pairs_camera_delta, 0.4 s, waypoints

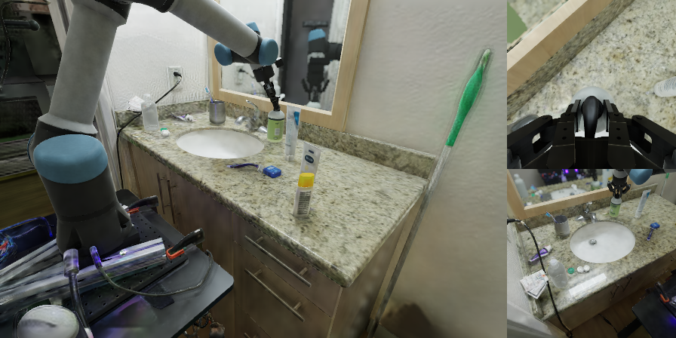R 90 -259 997, 39 83 40, -2 44 -90, 26. Camera 375, 3 -89 -45

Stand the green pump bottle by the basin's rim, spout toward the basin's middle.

position x=-4 y=+11 z=+3 rotation rx=+0.0 ry=+0.8 rz=+0.3 grip=-26
